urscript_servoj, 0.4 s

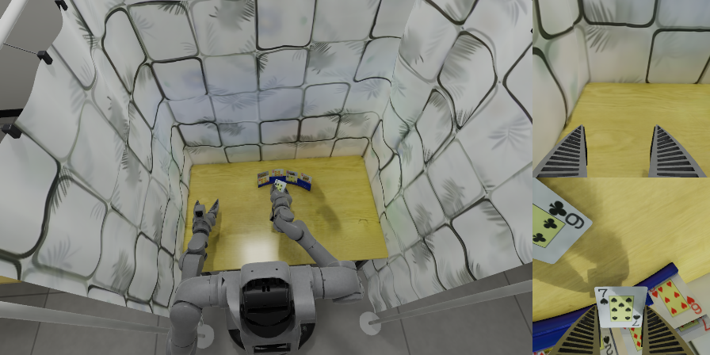R joints -71 -21 -34 -116 -117 16 63, 567 -90 58, 79 -3 -61, 29 89 34, 59. L joints 104 16 -6 -140 -24 45 12, 494 273 101, 86 0 -50, 1 -100 1, 89. Camera -147 -12 1447, 49 -1 -87, -6 -100 -3
servoj([-1.2358, -0.3692, -0.5903, -2.0248, -2.0337, 0.2789, 1.0993]) # right
rq_move(129) # right
servoj([1.8152, 0.2783, -0.1086, -2.4410, -0.4122, 0.7890, 0.2056]) # left
rq_move(66) # left

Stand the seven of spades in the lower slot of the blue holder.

servoj([-1.3287, -0.0773, -0.5180, -1.9720, -2.1142, -0.0421, 1.1915]) # right
rq_move(152) # right
rq_move(64) # left
